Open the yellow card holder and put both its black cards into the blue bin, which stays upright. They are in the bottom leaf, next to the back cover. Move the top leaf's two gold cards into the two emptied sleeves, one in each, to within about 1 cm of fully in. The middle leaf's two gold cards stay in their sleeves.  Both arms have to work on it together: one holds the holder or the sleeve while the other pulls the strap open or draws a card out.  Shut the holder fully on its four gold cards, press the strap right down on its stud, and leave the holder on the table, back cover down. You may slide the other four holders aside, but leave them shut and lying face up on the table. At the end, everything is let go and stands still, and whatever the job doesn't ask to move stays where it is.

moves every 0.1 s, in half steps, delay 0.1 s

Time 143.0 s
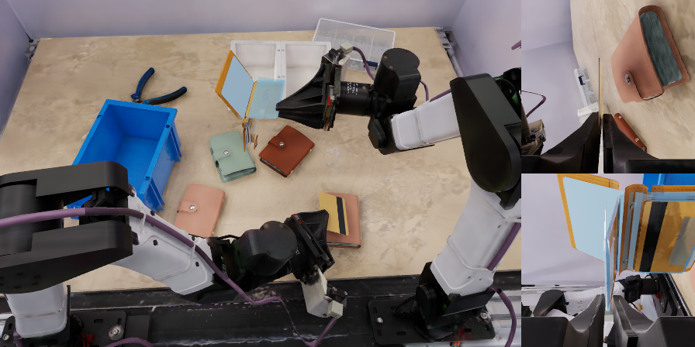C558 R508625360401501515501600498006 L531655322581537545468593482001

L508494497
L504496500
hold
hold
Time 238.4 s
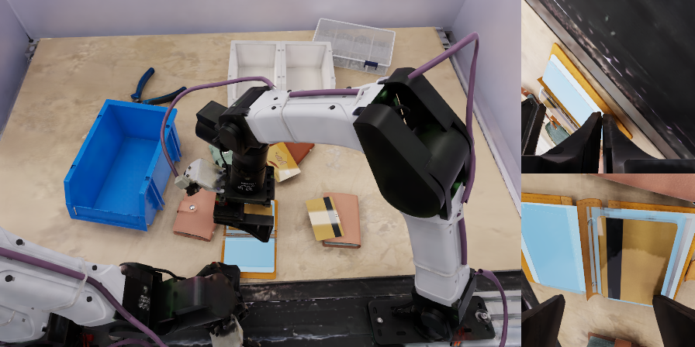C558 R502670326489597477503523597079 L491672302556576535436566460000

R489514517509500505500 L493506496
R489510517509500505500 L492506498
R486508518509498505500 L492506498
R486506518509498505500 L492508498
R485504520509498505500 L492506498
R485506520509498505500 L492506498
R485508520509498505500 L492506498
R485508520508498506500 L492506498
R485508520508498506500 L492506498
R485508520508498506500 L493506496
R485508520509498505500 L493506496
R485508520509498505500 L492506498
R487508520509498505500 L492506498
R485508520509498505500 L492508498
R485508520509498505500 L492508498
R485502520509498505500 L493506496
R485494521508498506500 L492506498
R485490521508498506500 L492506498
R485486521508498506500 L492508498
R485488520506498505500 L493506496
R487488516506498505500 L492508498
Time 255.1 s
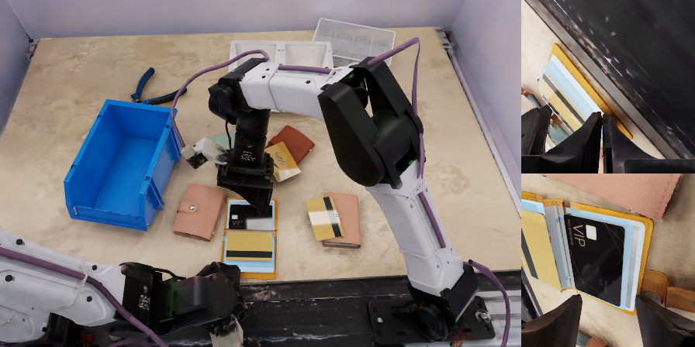C558 R501672335486587454502547588048 L491672302556576535436566460000

R497482489492502503500 L492506498
R496482487494502504500 L492506498
R495482488494502504500 L492506498
R495482488494502504500 L492506498
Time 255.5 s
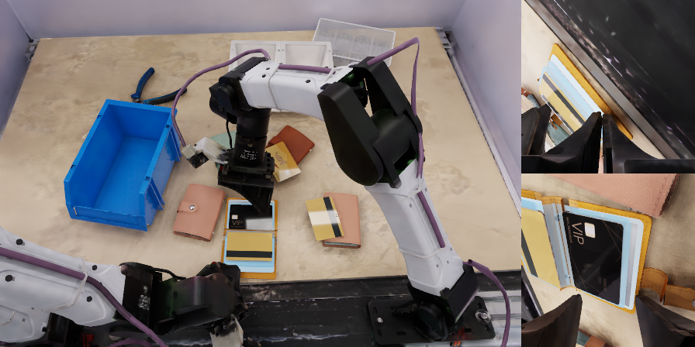C558 R502672335486587453502548588048 L491672302556576535436566460000

R495482488494502504500 L492506498
R495482488494502504500 L492506498
R497482489494502504500 L492506498
R496484491494502504500 L492506498
R496486494 L492506498
R496488498 L492506498
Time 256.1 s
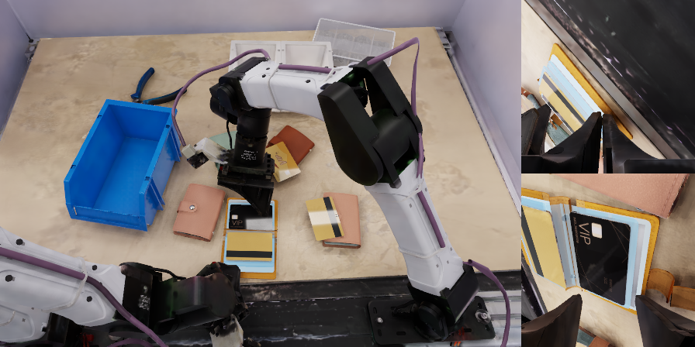C558 R502671334486586451502550587048 L491672302556576535436566460000

R496490503 L492506498
R495492504 L492506498
R495492504 L492506498
R498496504 L492506498
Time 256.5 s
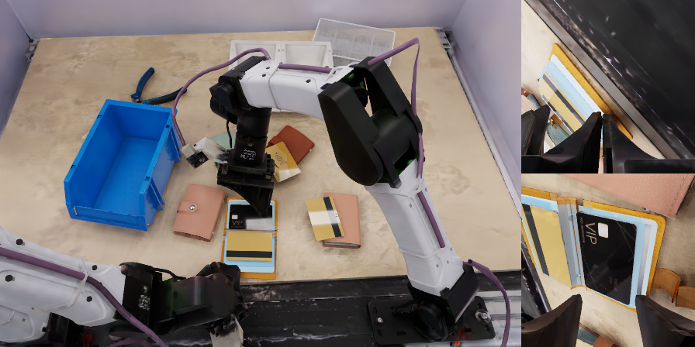C558 R501670333485585450502551586048 L491672302556576535436566460000

R498496504 L492506498
L492506498
R499498502 L492506498
L492506498
L492506498
L492506498
L492506498
L492506498
L492506498
L492506498
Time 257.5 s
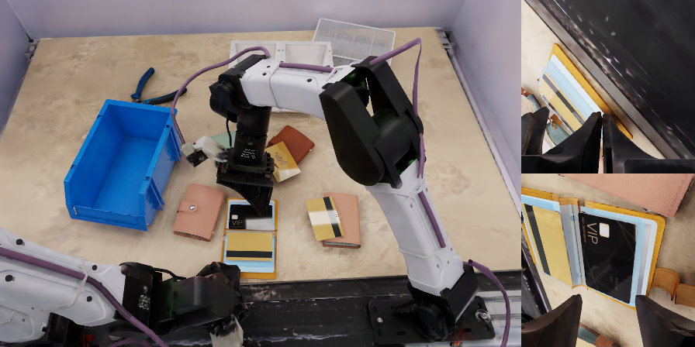C558 R501670333485585450502551586048 L491672302556576534436566460000

L492506498
L492506498
L492506498
L492506498
L492506498
L492506498
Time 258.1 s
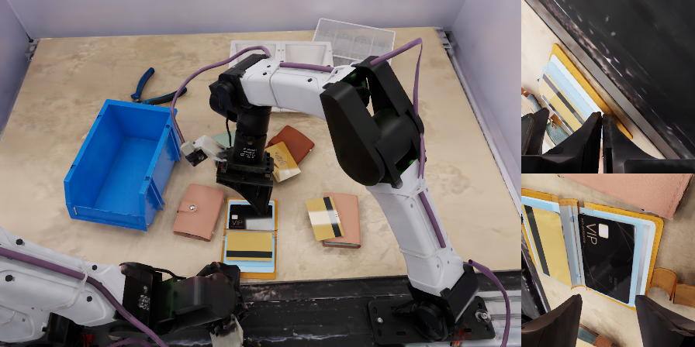C558 R501669334484585451502550586048 L491672302556576534436566460000

R503506499 L492506498
R503508499 L492506498
R503510499 L492506498
R504512497 L492506498
R505512496 L492506498
R505512494 L492506498
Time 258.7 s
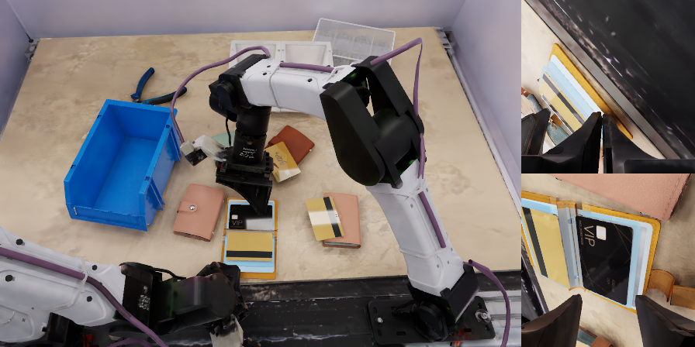C558 R501670334484586451501550587048 L491672302556576534436566460000

R505508491 L492506498
R504508488 L492506498
R505506487 L492506498
R505502487 L492506498
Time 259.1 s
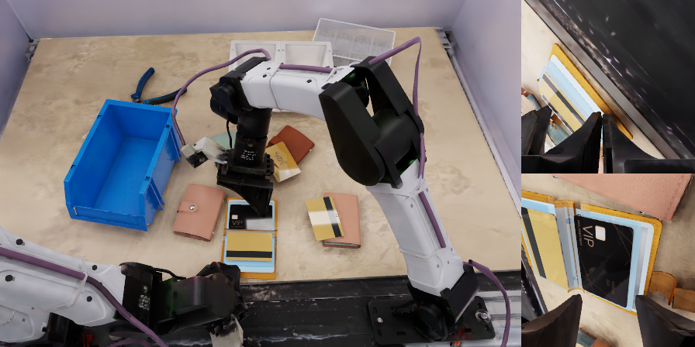C558 R501671333484585451502550586048 L491672302556576534436566460000

R500500491 L492506498
R500500491 L492506498
R500500491 L492506498
R500502491 L492506498
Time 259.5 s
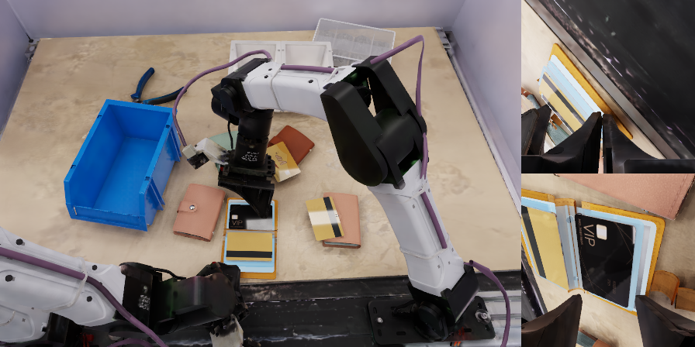C558 R501671333484586451501550587048 L491672302556576534436566460000

R500502491 L492506498
R500500491 L492506498
R500500491 L492506498
R500500491 L492506498
R500500491 L492506498
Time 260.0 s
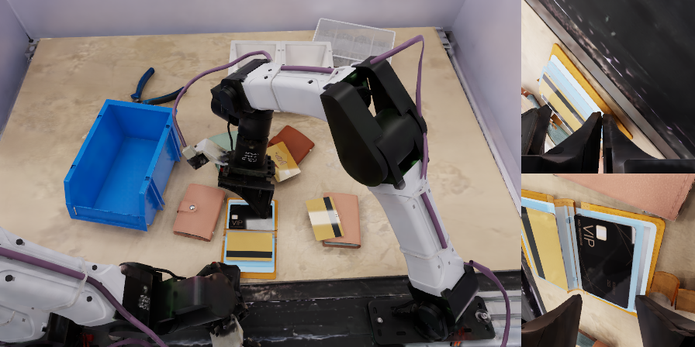C558 R501671333484586452501549587048 L491672302556576534436566460000

R502498492 L492506498
R501498494 L492506498
R501498494 L492506498
R501498494 L492506498
R501498494 L492506498
R501498494 L492506498
R501498494 L492506498
R501498494 L492506498
R501498494 L492506498
R501498494 L492506498
R501498494 L492506498
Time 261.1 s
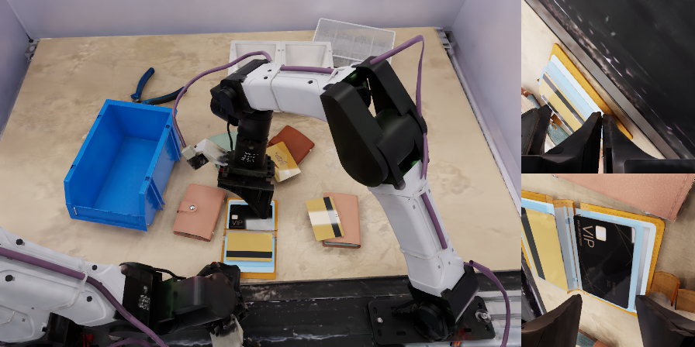C558 R501671333484586452502549587048 L491672302556576534436566460000

R501498494 L492506498
R501500494 L492506498
R501500494 L492506498
R501498494 L492506498
R501498494 L492506498
R502496496496502500500 L492506498
R501492498495502502500 L492506498
R501486498492502503500 L492506498
R499482497490502502500 L492506498
R499476497487502503494 L492506498
R498478499487500503494 L492506498
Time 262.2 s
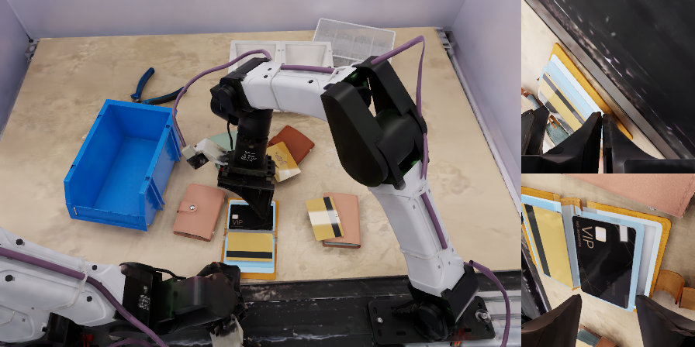C558 R502669332484585450502551586048 L491672302556576534436566460000

R498482504487500503492 L492506498
R499486502483500503495 L492506498
R499492502481500502493 L492506498
R501500503481498502500 L492506498
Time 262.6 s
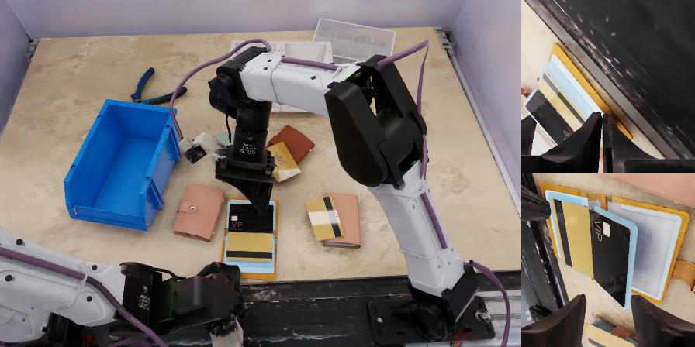C558 R501664331484583446503555584040 L491672302556576534436566460000

R502506505482500504495 L492506498
R502506505484500505500 L492508498
R503510508487500507500 L492506498
R503516513492500507500 L492506498
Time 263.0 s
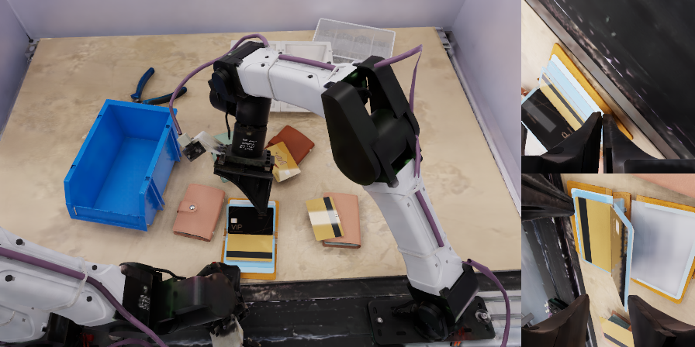C558 R501659327484576437504564577034 L491672302556575534436566460000

R503518517495500509500 L492506498
R503520520498500508500 L492506498
R503522520501498507500 L492506498
R506524519504498506500 L492506498
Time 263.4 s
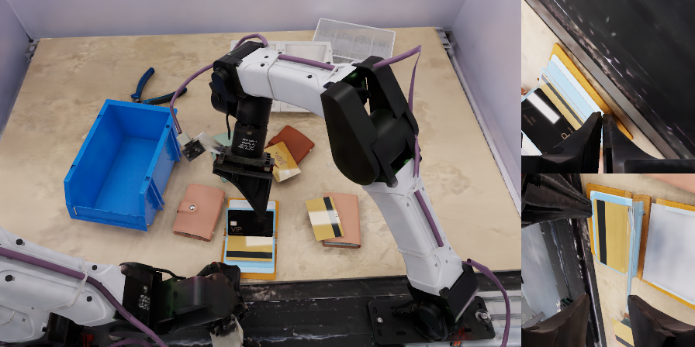C558 R500657325482572433505568573034 L491672302556575534436566460000

R507526522504498505500 L492506498
R509528522506498505500 L492506498
R509528527509496505500 L492508498
R510530530509496505500 L492508498
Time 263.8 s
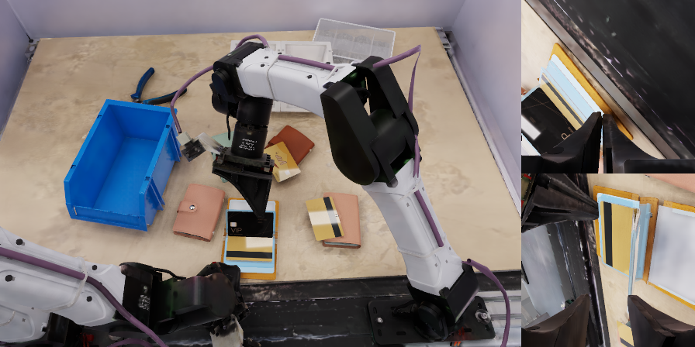C558 R500657324481570431505570571034 L491672302556575534436566460000

R510532534513496505500 L492508498
R510532534513496505500 L492506498
R507532530513494505500 L492506498
R508530529512494504500 L492508498
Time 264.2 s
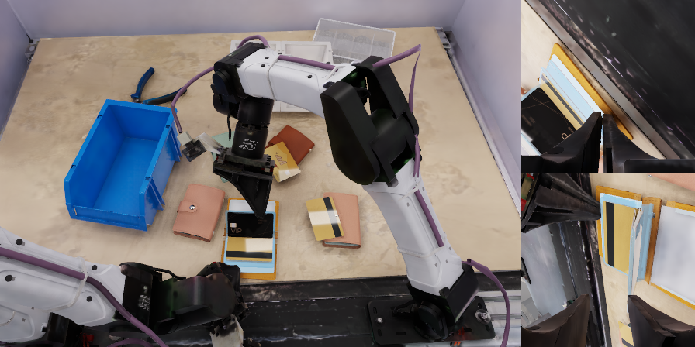C558 R500657324480570431505571570034 L491672302556575534436566460000

R505530525512494504500 L492508498
R505528525513494502500 L492508498
R504528522511494501500 L492508498
R503526520511494501500 L492506498
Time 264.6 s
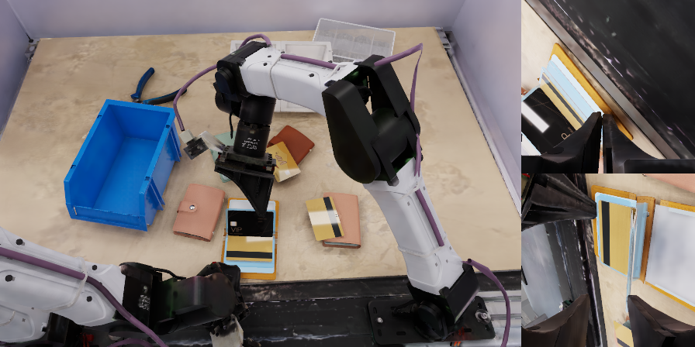C558 R500657325479570432504570571034 L491672302556575534436566460000

R504524518509496500500 L492506498
R504520513505496498500 L492506498
R504516506 L492508498
R504512502 L492508498
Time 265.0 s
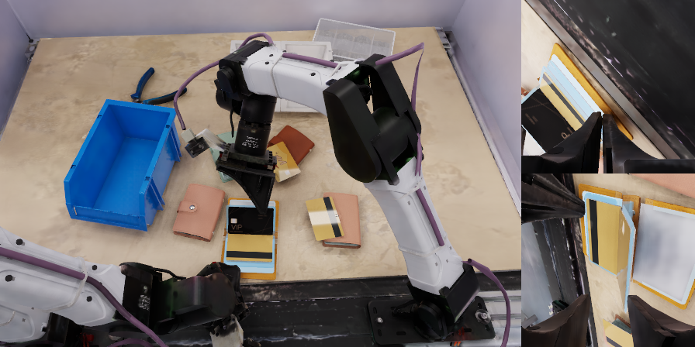C558 R501659327480573435502567574034 L491672302556575534436566460000

R503508499 L492506498
R502506496 L492506498
R501504494 L492506498
R500502491 L492506498
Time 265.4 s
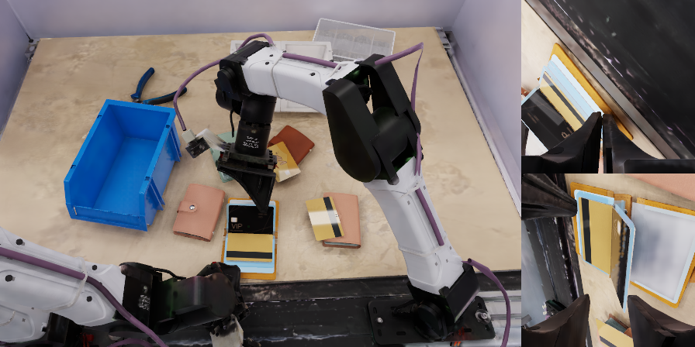C558 R501660329480574436501565576034 L491672302556575534436566460000

R500500491495502497500 L492508498
R501498489495502497500 L492506498
R501498489495502497500 L492508498
R501496489495502497500 L492506498
R501496489495502497500 L492506498
R500496491495502497500 L492506498
R500494491495502497500 L492508498
R499492488495502497500 L492508498
R500492487495502497500 L492506498
R499490484495502497500 L492508498
R500488482495502497500 L492506498
R499488479495502497500 L492508498
R500486478495502497500 L492506498
R500484473493502496500 L492506498
R500482469492502498500 L492506498
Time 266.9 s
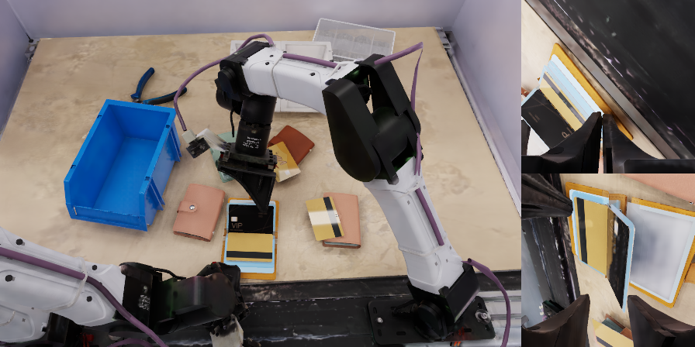C558 R501661329480575437500564577034 L491672302556575534436566460000

R499480466492502498500 L492506498
R499478462490502497500 L492508498
R499478462489502495500 L492508498
R499480459489502495500 L492508498
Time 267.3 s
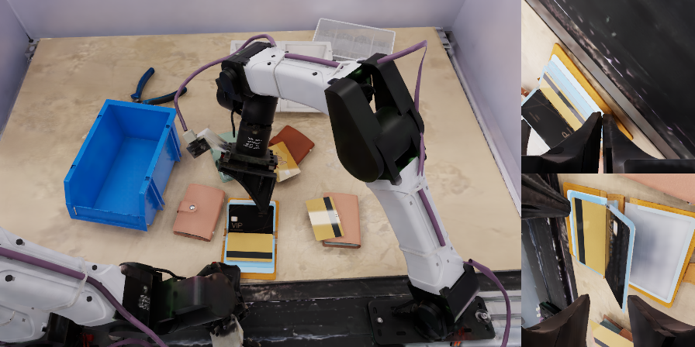C558 R501661330479576438500563578034 L491672302556575534436566460000

R500482457489502495500 L492506498
R500484455488502494500 L492506498
R500486453488502494500 L492506498
R500488453486502493500 L492506498
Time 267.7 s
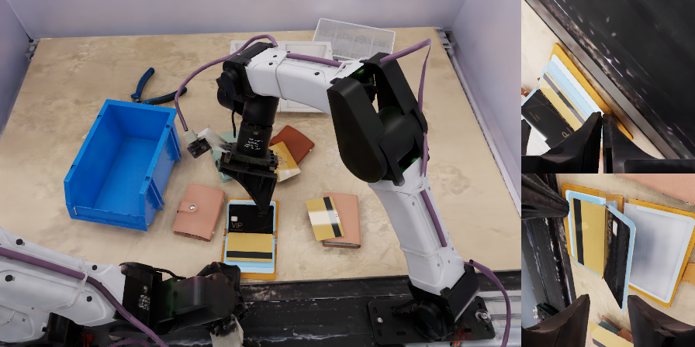C558 R501662330479577439499562579034 L491672302556575534436566460000

R498486452484502492500 L492508498
R499484450482502491500 L492508498
R500482448482502491500 L492506498
R500482448482502491500 L492506498
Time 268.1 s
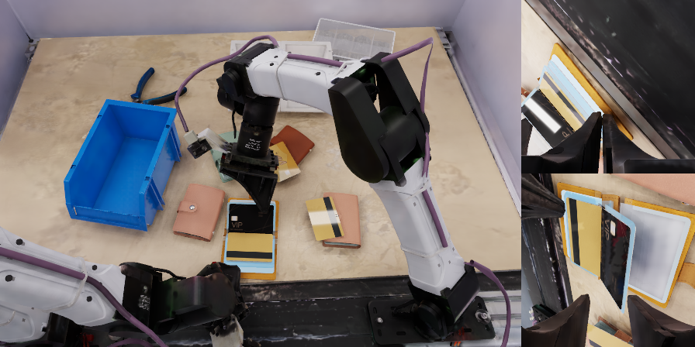C558 R501662330478578441498560580034 L491672302556575534436566460000

R498482447482504491500 L492508498
R498480447480504492500 L492508498
R499478445480504492500 L492506498
R498474443478504491500 L492506498
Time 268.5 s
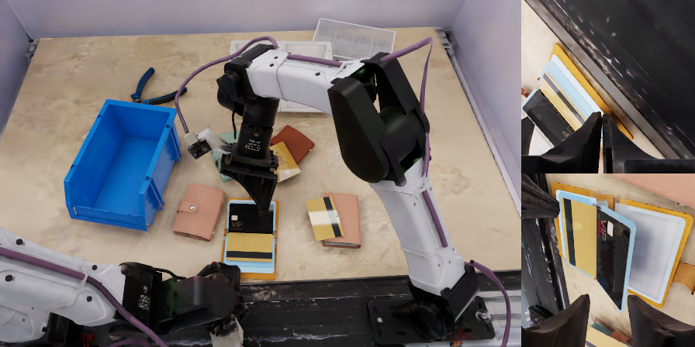C558 R501663331479578442498559580034 L491672302556575534436566460000

R498474443478504491500 L492508498
R498474443478504491500 L492506498
R498474443478504491500 L492508498
R498476452478504491500 L492506498
R499478459478504491500 L492506498
R499478466478504491500 L492506498
R498480472478504491500 L492506498
R499482479480504492500 L492508498
R499482484480504494500 L492508498
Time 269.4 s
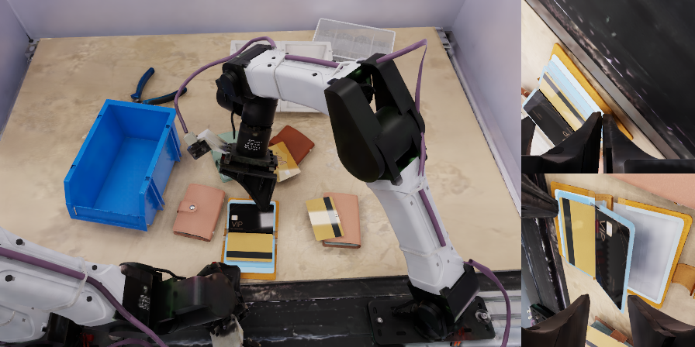C558 R501664331480578441499561580034 L491672302556575534436566460000

R499480484482504495500 L492506498
R498478486484504496500 L492506498
R499476488486504497500 L492506498
R498476490487504498500 L492508498
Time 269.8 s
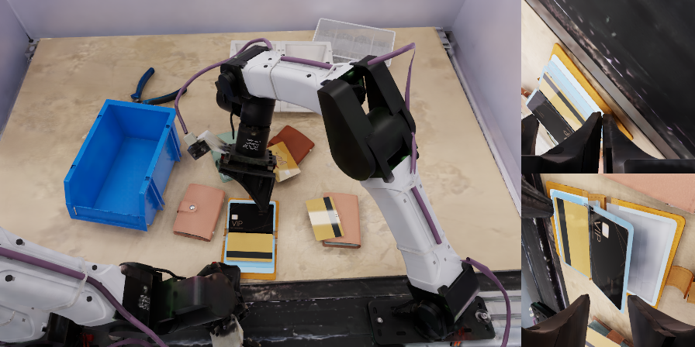C558 R501665332482577439500563578034 L491672302556575534436566460000

R499478493487504500500 L492506498
R499476493488504501500 L492508498
R498474490488506501500 L492506498
R498470490491506500500 L492506498
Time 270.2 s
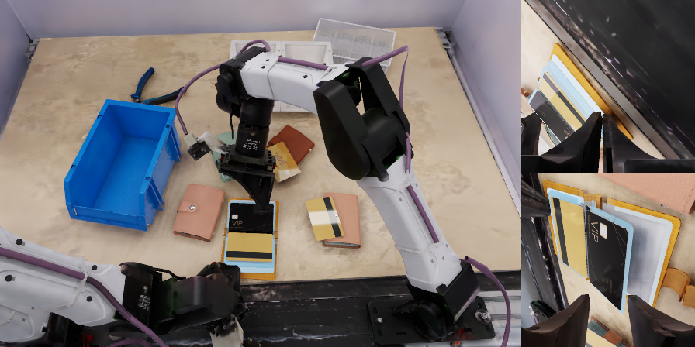C558 R501666332483576437500564577034 L491672302556575534436566460000

R497468489491506500500 L492506498
R497468489491506500500 L492508498
R497468489491506500500 L492506498
R497470489493506501500 L492506498
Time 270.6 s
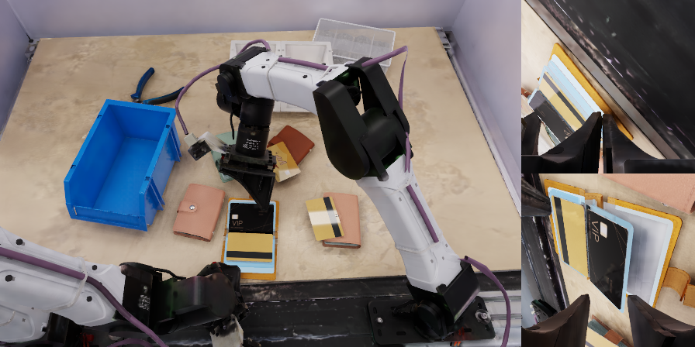C558 R502666332483575436501565576034 L491672302556575534436566460000

R497478492495504502500 L492508498
R496484494496504503500 L492506498
R497486496 L492506498
R497488496 L492508498
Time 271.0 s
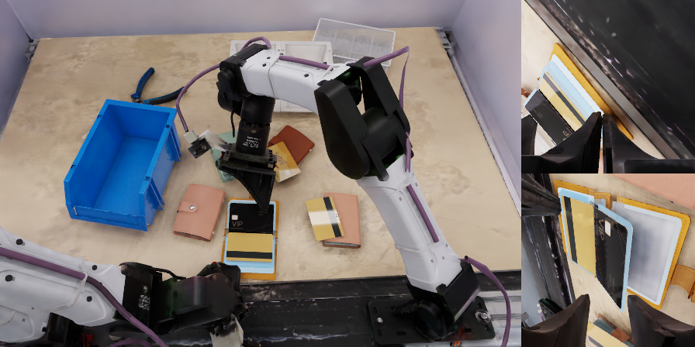C558 R502664332482574435501566575034 L491672302556575534436566460000

R497488496 L492508498
R499490497 L492506498
R499490497 L492506498
R499490497 L492508498
R498492499 L492506498
R498492499 L492506498
